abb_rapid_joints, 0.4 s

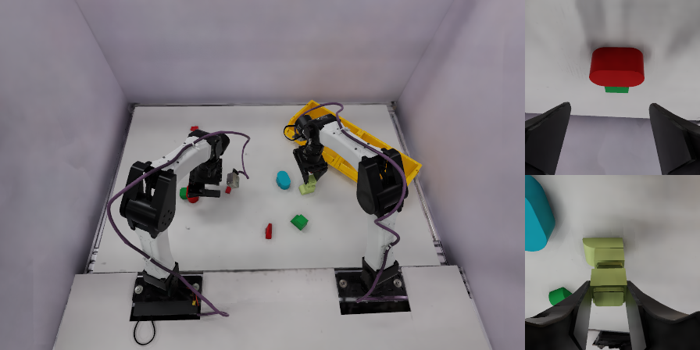R joints 23 118 96 -64 0 8, 342 -150 69, 6 2 -100, 27 -96 -1, 31. L joints -23 108 80 -65 -14 67, 324 250 75, 4 24 -97, -100 0 -4, 84. Camera -159 38 931, 51 -2 -86, -2 -100 1
T_ROB_R: MoveAbsJ [23.2,118.5,96.4,-64.4,-0.2,8.2], vmax, fine, tool0;
T_ROB_R: g_MoveTo 31.0;
T_ROB_L: MoveAbsJ [-23.1,108.4,80.0,-64.8,-13.6,66.7], vmax, fine, tool0;
T_ROB_L: g_MoveTo 84.3;

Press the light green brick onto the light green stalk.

T_ROB_R: g_MoveTo 0.0;
T_ROB_L: MoveAbsJ [-23.7,109.2,80.2,-66.8,-14.5,65.4], vmax, fine, tool0;
T_ROB_L: g_MoveTo 83.5;
